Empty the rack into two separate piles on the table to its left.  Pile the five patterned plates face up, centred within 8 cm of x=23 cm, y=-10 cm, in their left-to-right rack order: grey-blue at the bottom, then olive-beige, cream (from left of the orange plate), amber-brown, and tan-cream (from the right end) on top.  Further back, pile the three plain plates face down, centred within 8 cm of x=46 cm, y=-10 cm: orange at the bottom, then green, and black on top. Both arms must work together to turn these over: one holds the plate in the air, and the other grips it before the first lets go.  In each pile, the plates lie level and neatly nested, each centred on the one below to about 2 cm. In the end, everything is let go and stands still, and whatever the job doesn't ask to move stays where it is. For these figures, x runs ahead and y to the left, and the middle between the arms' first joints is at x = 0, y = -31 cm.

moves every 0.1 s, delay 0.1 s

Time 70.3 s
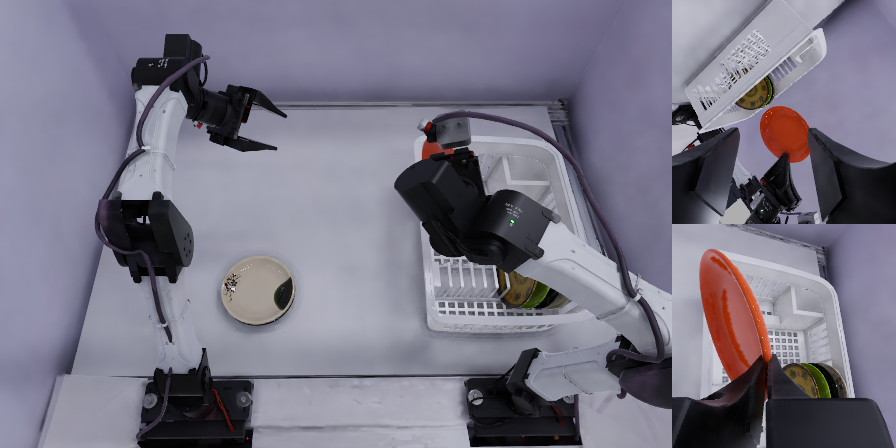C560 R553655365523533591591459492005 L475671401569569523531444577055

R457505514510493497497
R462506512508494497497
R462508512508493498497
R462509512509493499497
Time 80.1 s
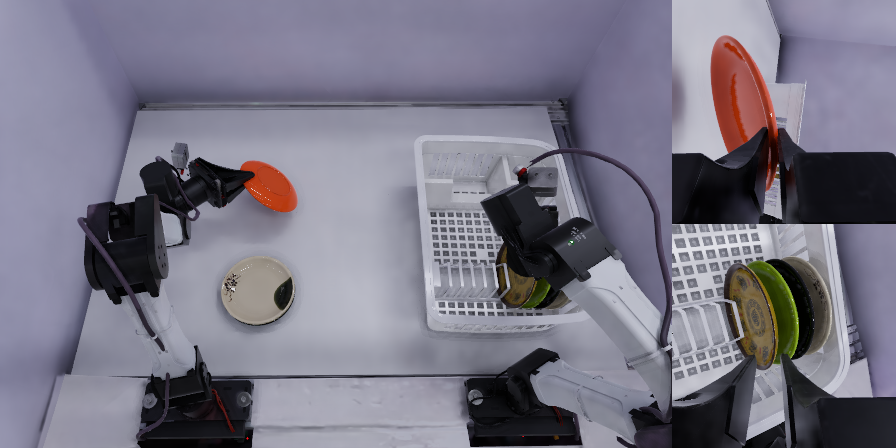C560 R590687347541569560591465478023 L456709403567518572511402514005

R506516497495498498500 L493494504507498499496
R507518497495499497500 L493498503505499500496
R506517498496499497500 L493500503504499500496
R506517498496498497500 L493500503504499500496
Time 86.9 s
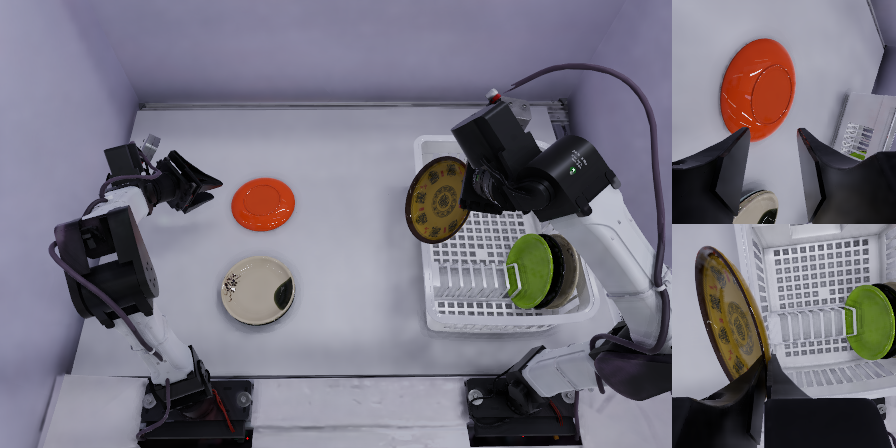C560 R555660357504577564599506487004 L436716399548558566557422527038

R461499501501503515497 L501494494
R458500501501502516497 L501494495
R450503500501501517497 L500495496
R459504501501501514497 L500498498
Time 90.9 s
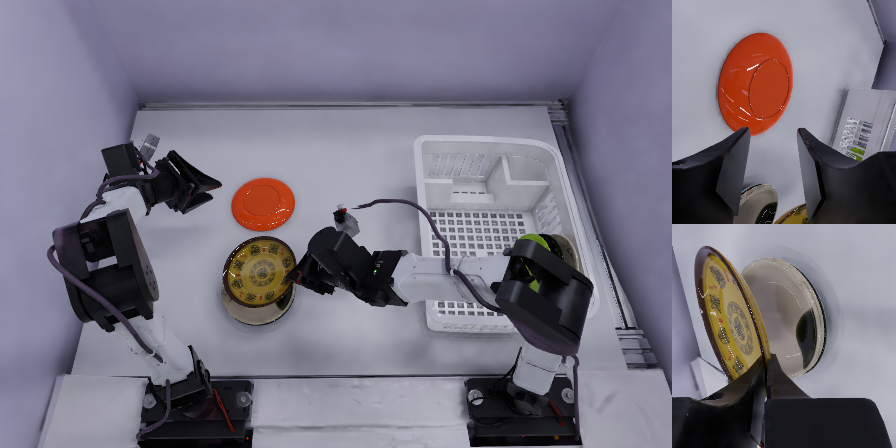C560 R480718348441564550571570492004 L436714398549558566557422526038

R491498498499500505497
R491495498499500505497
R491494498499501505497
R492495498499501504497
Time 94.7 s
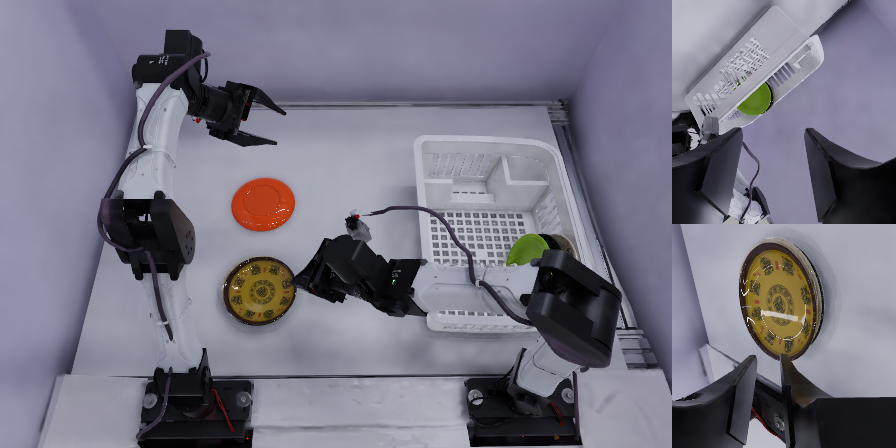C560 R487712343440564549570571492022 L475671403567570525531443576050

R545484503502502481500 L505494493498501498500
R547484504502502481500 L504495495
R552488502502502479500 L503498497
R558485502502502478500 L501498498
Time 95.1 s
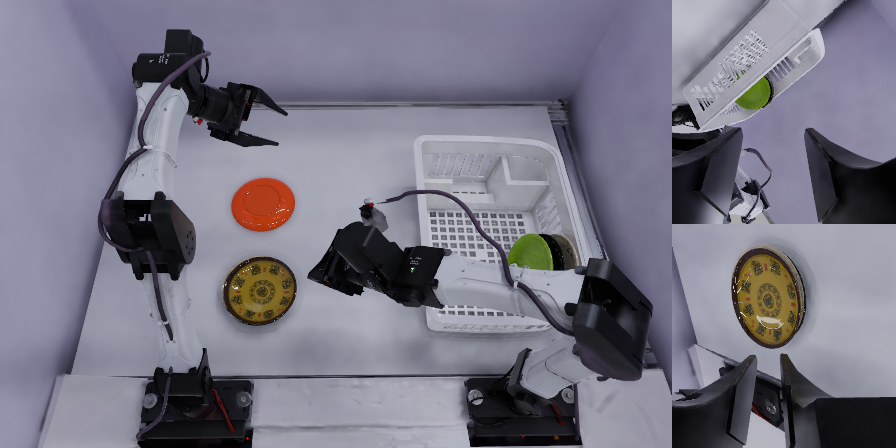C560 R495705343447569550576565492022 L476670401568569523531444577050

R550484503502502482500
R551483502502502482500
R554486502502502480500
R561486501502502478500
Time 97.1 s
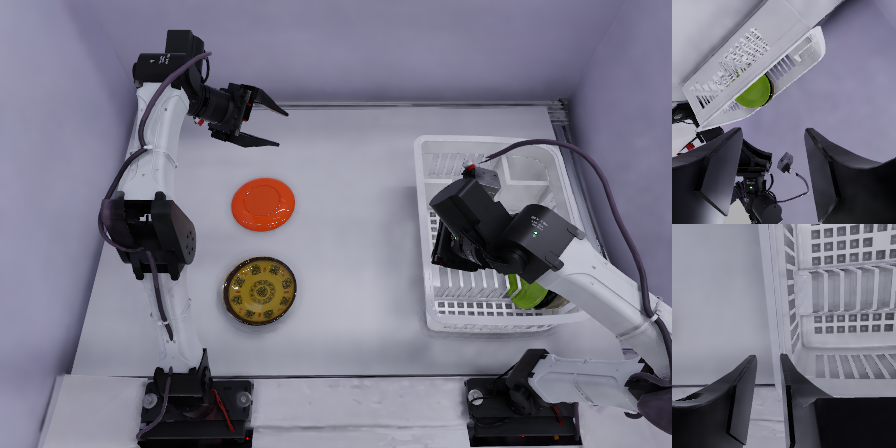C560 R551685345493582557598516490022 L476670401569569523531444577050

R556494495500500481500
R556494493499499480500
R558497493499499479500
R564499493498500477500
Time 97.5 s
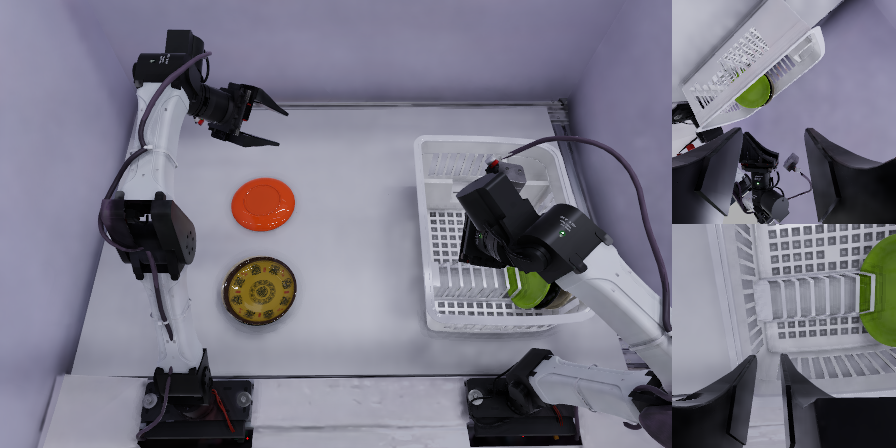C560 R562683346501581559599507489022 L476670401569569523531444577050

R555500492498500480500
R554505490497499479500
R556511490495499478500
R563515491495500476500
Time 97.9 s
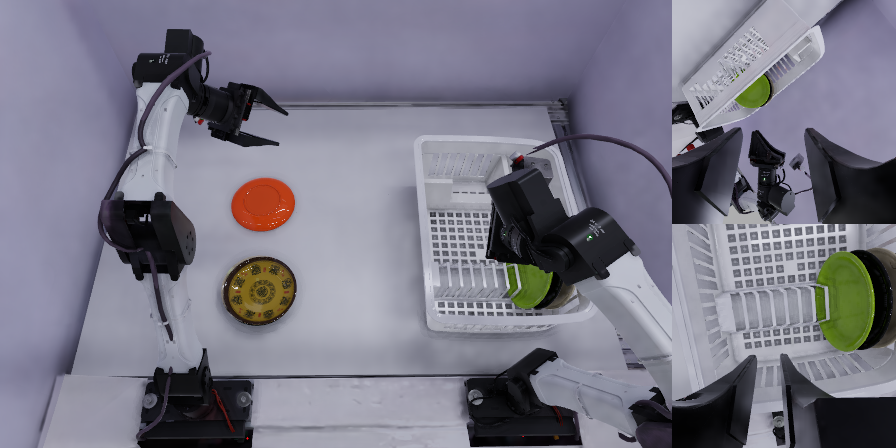C560 R574681347511578561599497487022 L476669401569569523531444577050

R551511492496499480500
R543512495497498482500
R536513498497497484500
R535517499497498484500
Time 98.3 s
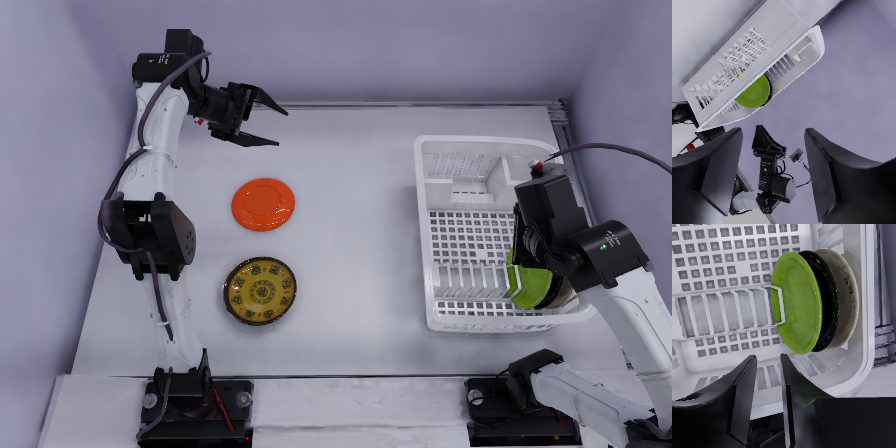C560 R587684346522577560598484486022 L476669401569569523531444577050

R533516498497499486500
R527512498498498488500
R521508498498499490500
R517509497498499491500
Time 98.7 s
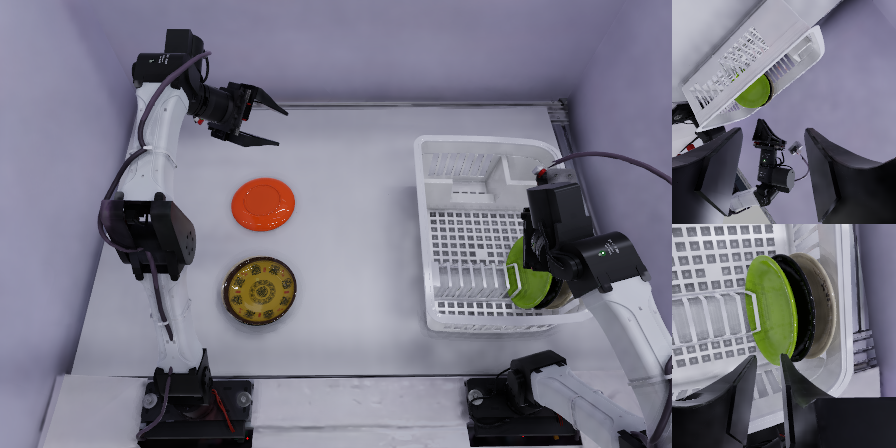C560 R594689347528575560596475486022 L476669401569569523531444577050

R513510497497500492500
R514513495497501493500
R515512495497502493500
R515512495497503493500
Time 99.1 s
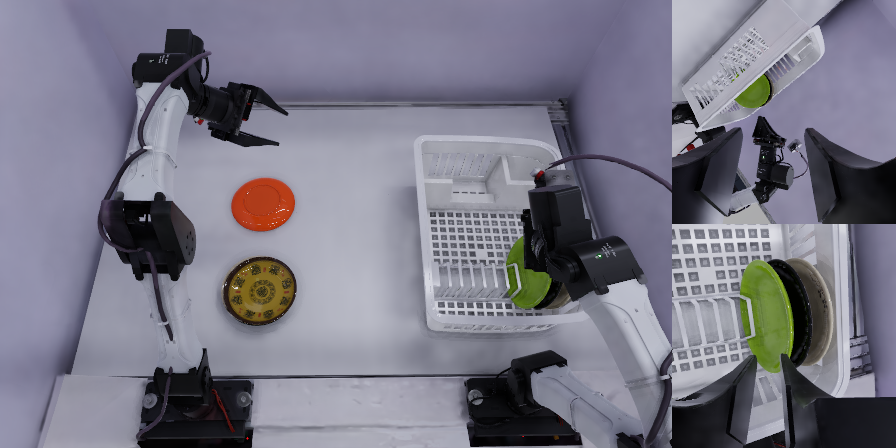C560 R596691348529574561595473487022 L476669401569569523531444577050

R515511495497503493500
R513509495497502494500
R513507494497502494500
R512505493496502494500
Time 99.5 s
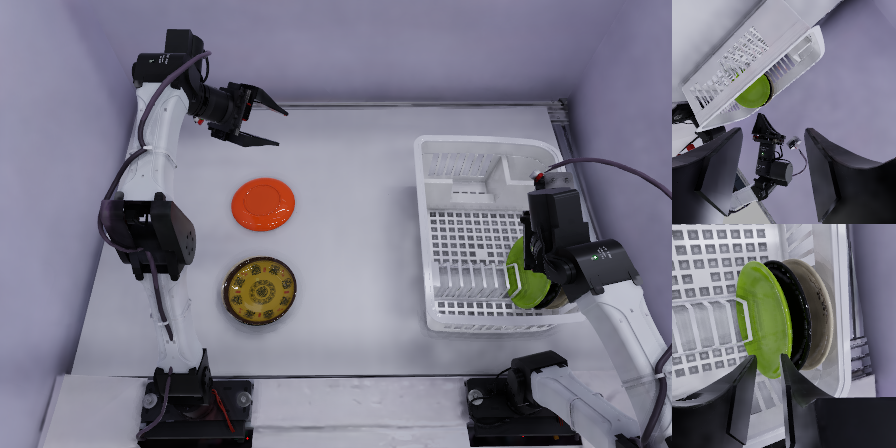C560 R597693349530573561595472486022 L476669401569569523531444577050

R511504492496502494500
R511505491496502494500
R511505491496502495500
R509505492496501495500
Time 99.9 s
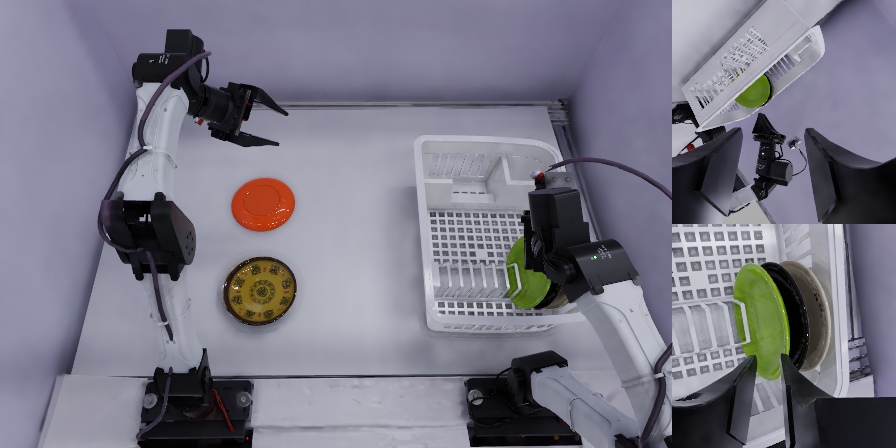C560 R597693349532573561595471486022 L476669401569569523531444577050

R507503493497501497500
R504502494497500498500
R502502495
R501502496
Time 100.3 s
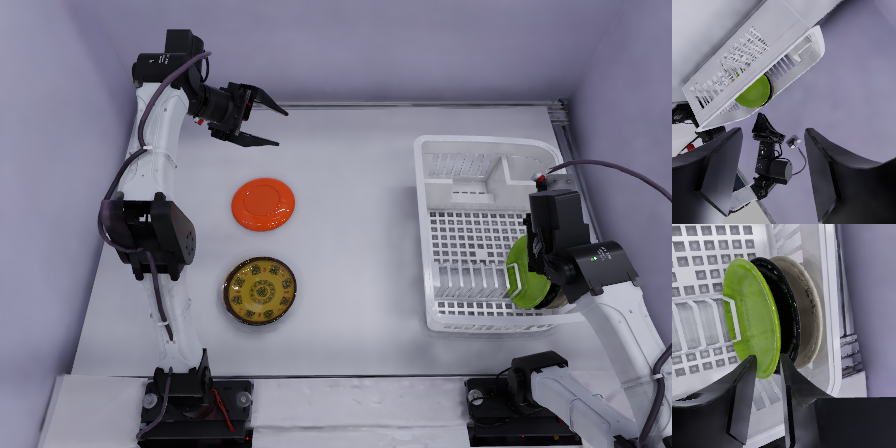C560 R599693348535573560593468485022 L476669401569569523531444577050

R500502498
hold
hold
hold
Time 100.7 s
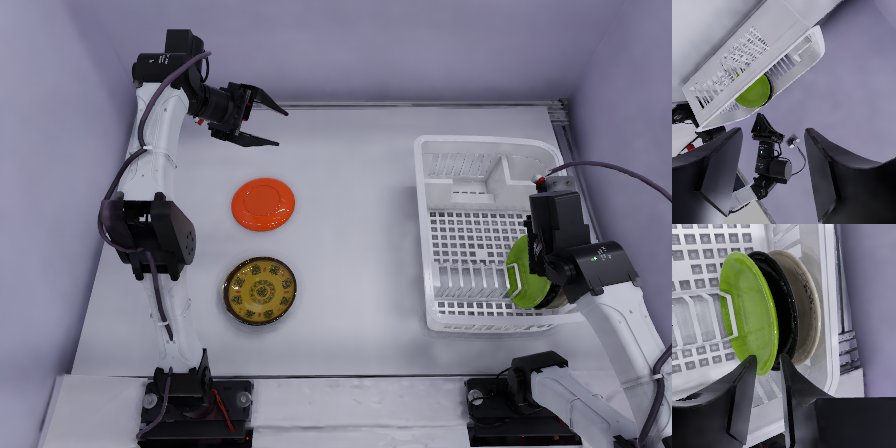C560 R600694347535573558593467486022 L476669401569569523531444577050

hold
R504508502501501500500
R509516504501502501500
R511524507501503499500
R510525513503502498500
R504518516505500498500
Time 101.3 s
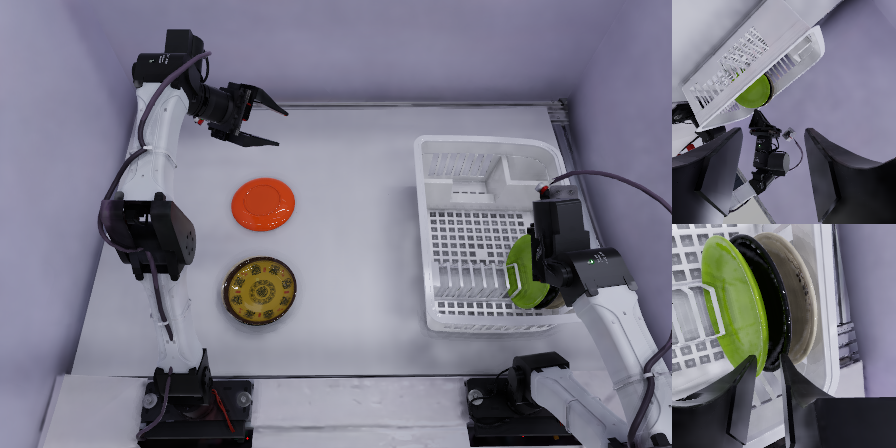C560 R604700345539575554592464483022 L476669401569569523531444577050

R503512517506500498500
R501502516507500498493
R501498514506500499493
R501496512505500499480
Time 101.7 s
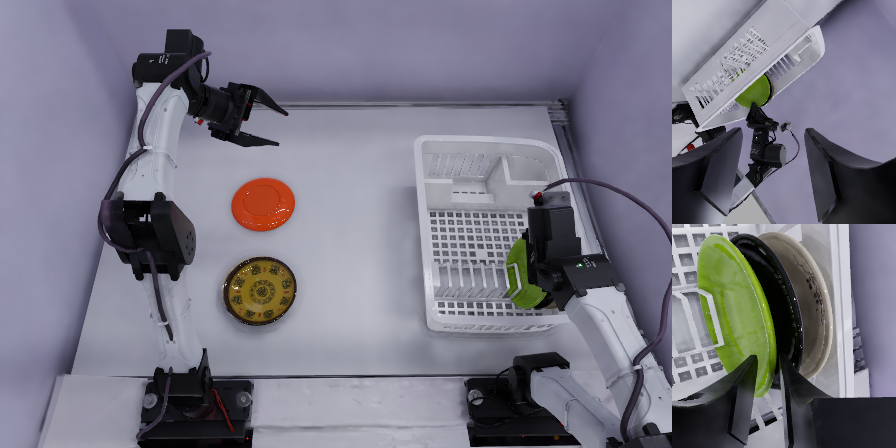C560 R605706347540574554591463483018 L476669401569569523531444577050

R501496510504500499485
R500497508504500500492
R500498506
R500498506
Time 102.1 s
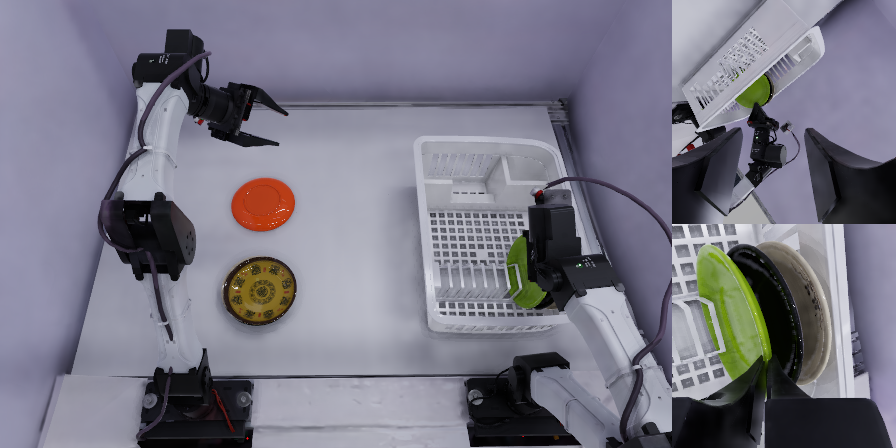C560 R605705348541572556591463482004 L476669401569569523531444577050

R499498506
R499499505
R499499505
R496495504502500497497
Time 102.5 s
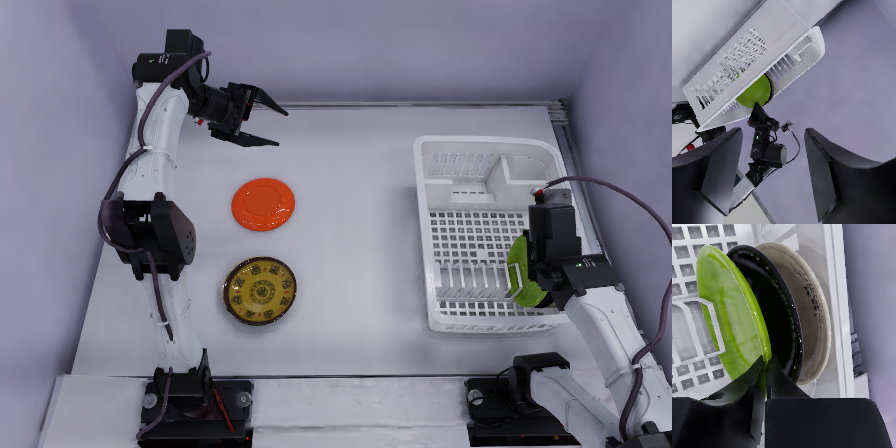C560 R605705348541572556591463482004 L476669401569569523531444577050

R493491503501500494497
R496479502501501493497
R501467501502502494497
R507454499502504497497
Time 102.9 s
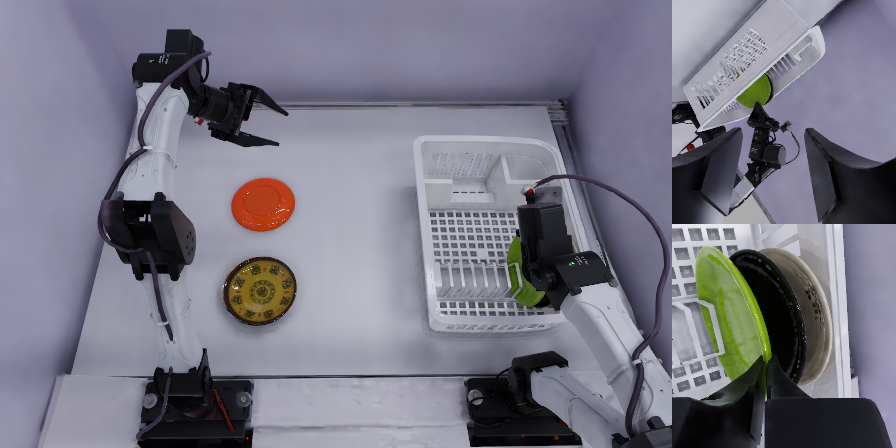C560 R604704350544570557589457485004 L476669401569569523531444577050

R512445497503504498497
R512452494501503499497
R502457493502499500497
R491461493502495500497
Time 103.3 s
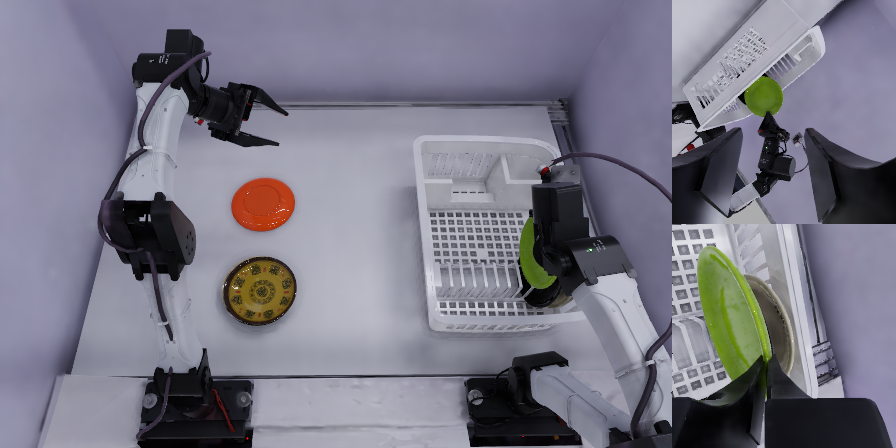C560 R606690352547565560588456479004 L476669401569569523531444577050

R482458495504493500497
R486465495504494500497
R484467496505497500497
R482469496505499500497
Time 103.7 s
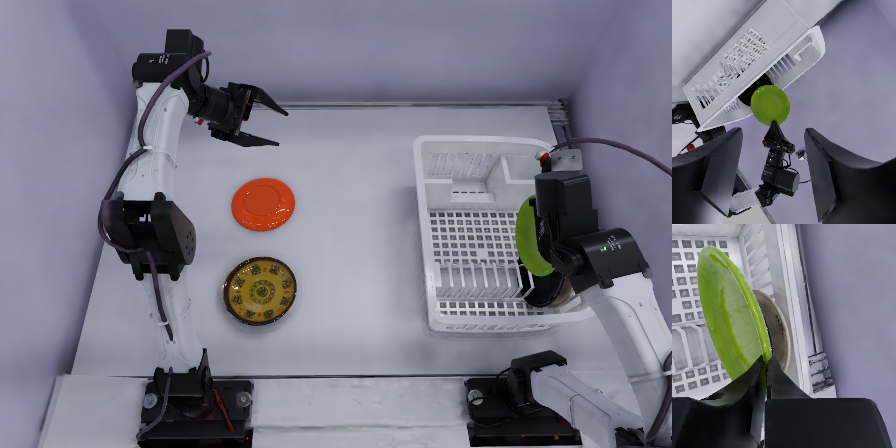C560 R601680353541562567589458484004 L476669401569569523531444577050

R475462499508498500497
R481466499508500501497
R484468498509502501497
R483470499508503501497
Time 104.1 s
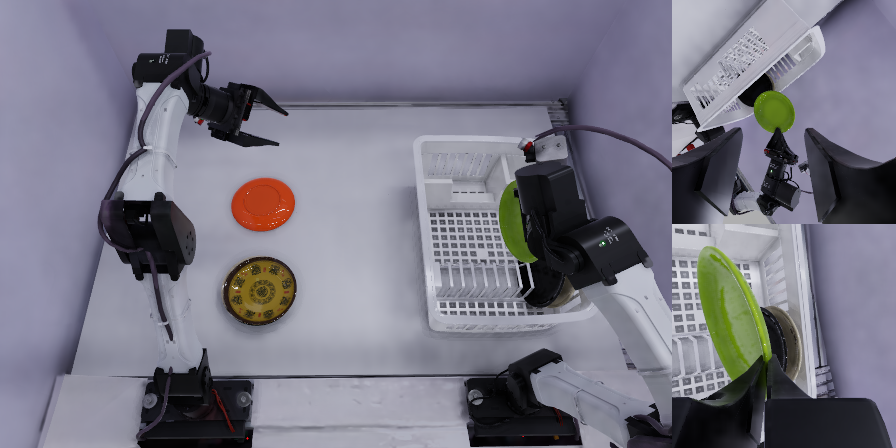C560 R592672356535557574591459489004 L476670401569569523531444577050

R476466501509501501497
R480470501508501502497
R482472500509502502497
R481474501510502501497
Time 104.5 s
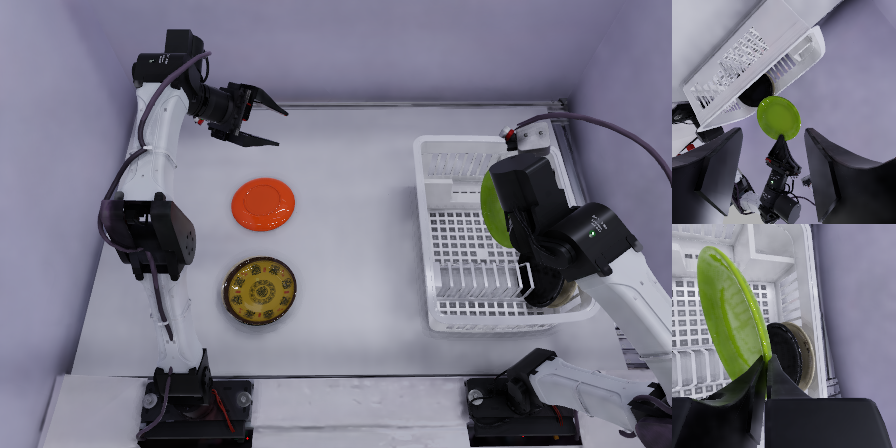C560 R582665359531553579592461490004 L476670401569569523531444577050

R473471503511500501497
R479475503510501501497
R479475505511502501497
R477475507513501502497
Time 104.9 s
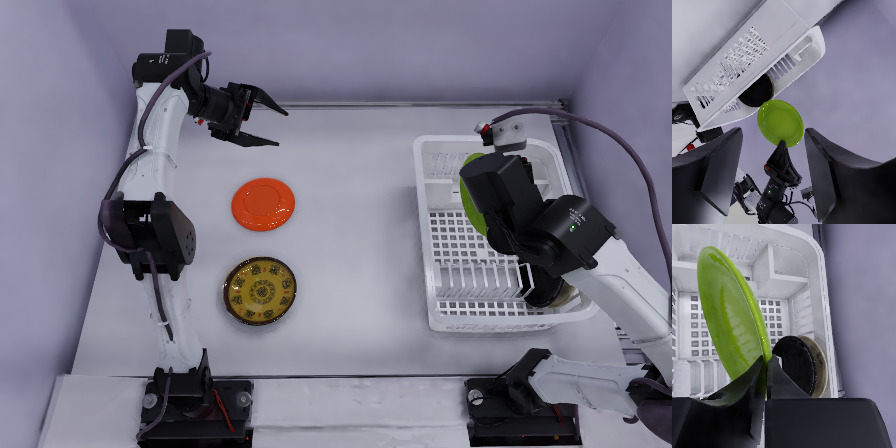C560 R573661361527548584592461493004 L476670401569569523531444577050

R467473509514499502497
R474475508513500503497
R473477509513500503497
R472480510514500503497
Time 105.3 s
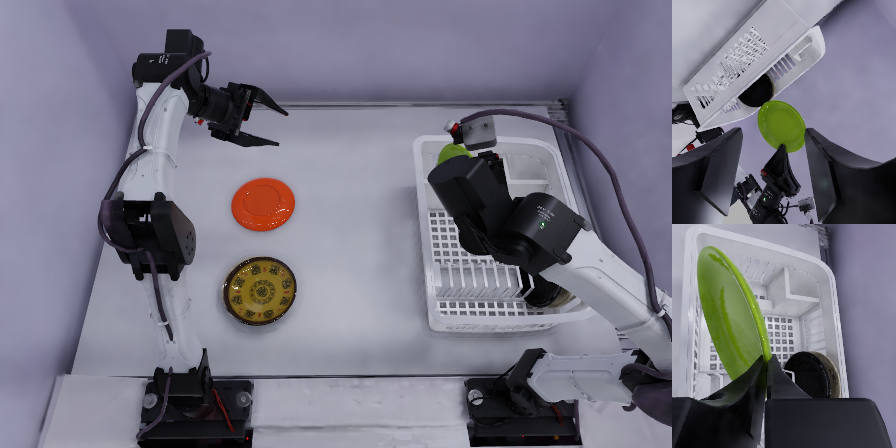C560 R562659364523541588592460495004 L476670401569569523531444577050

R465481512514498502497
R472484509512498501497
R472491510511498499497
R472497509511497497497
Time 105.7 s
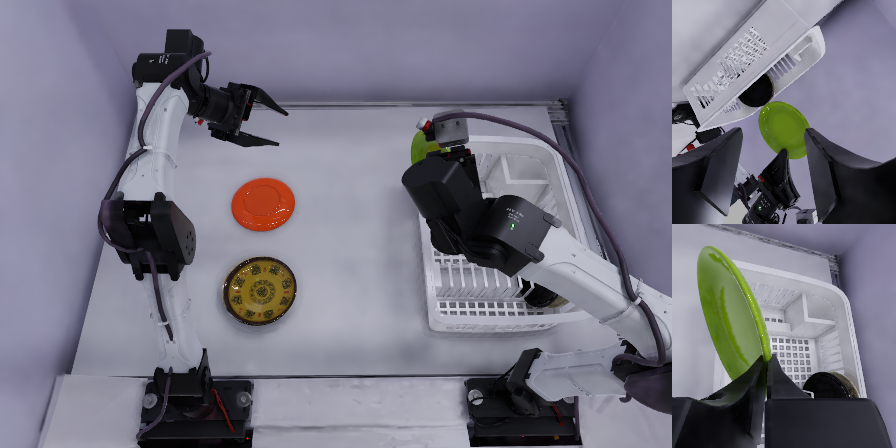C560 R551657367518532593593463495004 L476670401569569523531444577050

R465501511511496496497
R471500509509496497497
R470501509509496498497
R470502509510496498497
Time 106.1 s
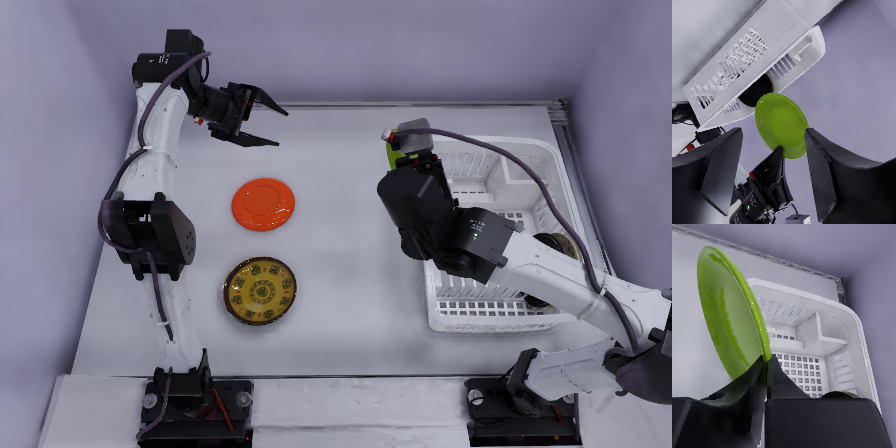C560 R540660371513525596591459498004 L476670401569569523531444577050

R465506510510495498497
R471505507508496498497
R470506508508495498497
R470506507509495498497
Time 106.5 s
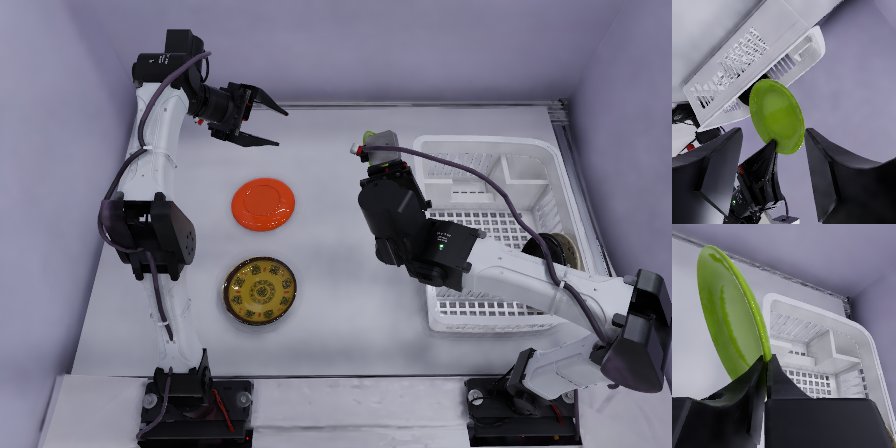C560 R531666374508518598589455501004 L476670401569569523531444577050

R465510508510494498497
R470509506507495498497
R468508506507494498497 L504502500
R466504507508493499497 L508504500
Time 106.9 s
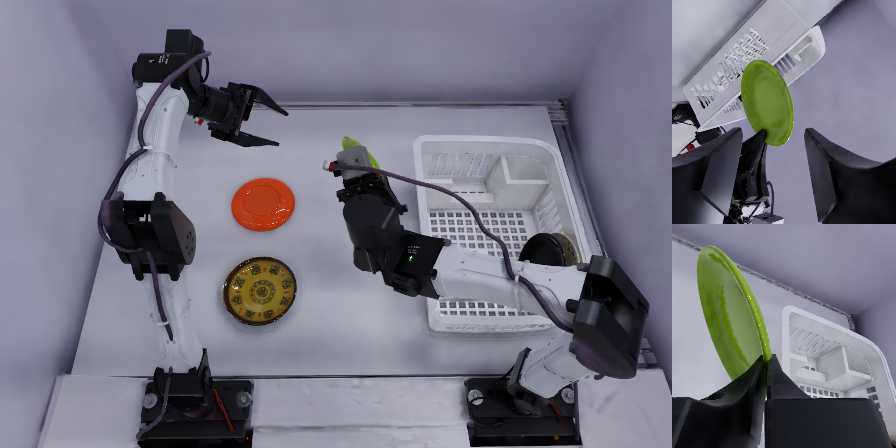C560 R522672377504512599587450502004 L476670401569569523531444577050

R461507508509491499497 L512505500
R466507506507492499497 L512501500
R465503506507491499497 L517498499504501500500
R465494505507491501497 L518496499505500500500
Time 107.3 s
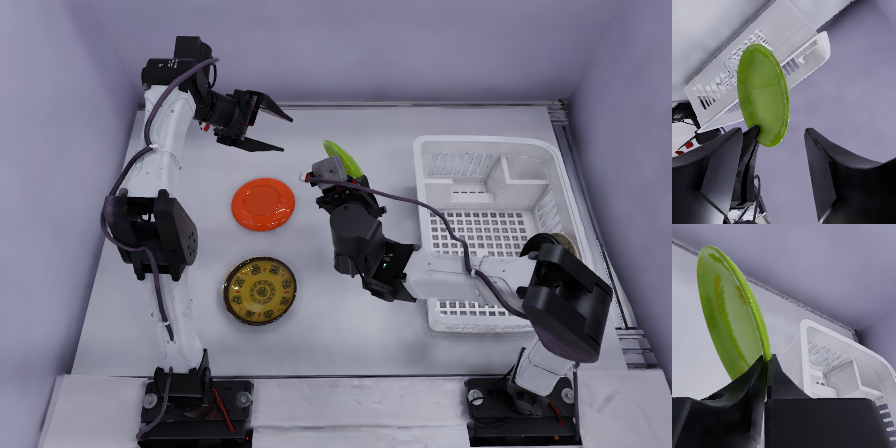C560 R513678380500506600584446503004 L478674401568570520531447579050

R466490505507492502497 L518496499504500500500
R472487502505493502497 L520496500504500499500
R479481501504494504497 L519497502504500499500
R486477499503495505497 L517499501504500499500
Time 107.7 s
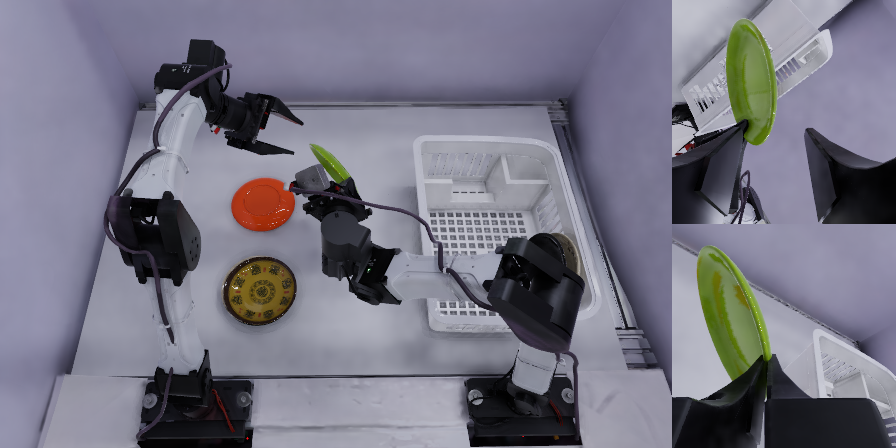C560 R508682381497502600582443504004 L484676400568570520531447579050

R488478499503496505497 L514496501504500500500
R488480499502496505497 L512494501505500500500
R488480499502496505497 L510492501505499500500
R490483499502496504497 L511494500504499499500
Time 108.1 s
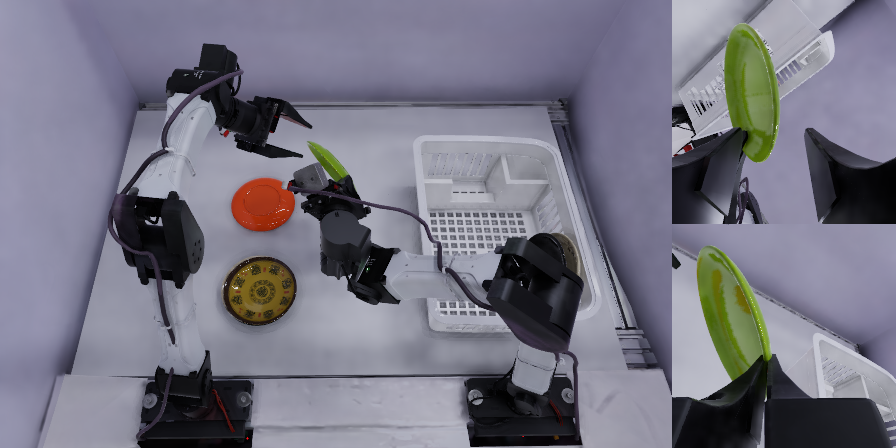C560 R506680382496501600583444503004 L487678401568570520532447579050

R493490498501497502497 L511494500504500499500
R498496498 L512494501504500499500
R500497499 L510494501504500500500
R502497499 L507494500504500500500
